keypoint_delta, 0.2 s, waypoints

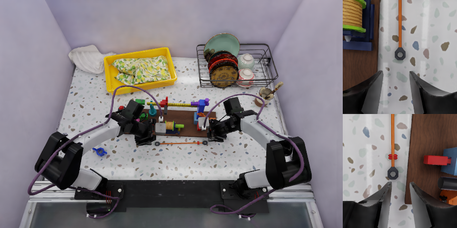R 175 912 391, -66 75 4, -3 -8 100, 28. L -89 908 379, 63 78 5, 4 3 -100, 42. Camera 966, 0 87 49, 100 -1 0

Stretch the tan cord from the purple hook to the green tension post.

R508506488503499482503507491 L499510496498500501498503492
